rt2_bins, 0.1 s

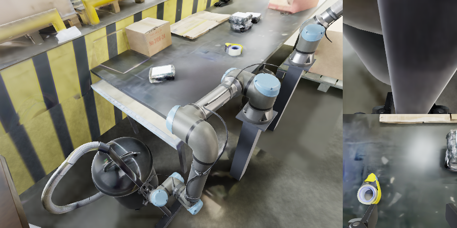R 372 -388 428, 50 1 -87, 1 -100 -1, 88. L 302 977 -395, 55 -1 -83, 9 -99 7, 41. Camera -184 1078 753, 54 -44 -72, -72 -69 -12

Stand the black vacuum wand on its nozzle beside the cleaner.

0 128 128 128 128 128 128 0 128 127 128 128 128 128 102
